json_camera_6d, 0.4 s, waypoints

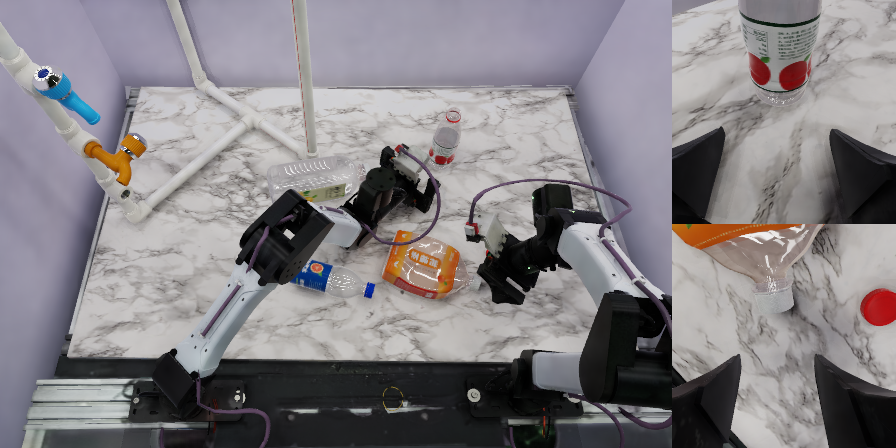R 320 117 969, -39 34 85, 47 -72 51, 61. L 193 -113 1133, 68 -59 43, 73 58 -35, 88. Camera 957, 0 -49 -87
{"right": {"position": [0.320, 0.117, 0.969], "rotation": [-0.791, -0.600, -0.123, 0.470, -0.723, 0.506], "gripper": 0.061}, "left": {"position": [0.193, -0.113, 1.133], "rotation": [0.047, -0.557, -0.830, 0.732, 0.584, -0.351], "gripper": 0.088}}

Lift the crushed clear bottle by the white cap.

{"right": {"position": [0.307, 0.117, 0.965], "rotation": [-0.770, -0.550, -0.323, 0.388, -0.805, 0.448], "gripper": 0.060}, "left": {"position": [0.191, -0.127, 1.099], "rotation": [0.002, -0.514, -0.858, 0.727, 0.590, -0.351], "gripper": 0.089}}
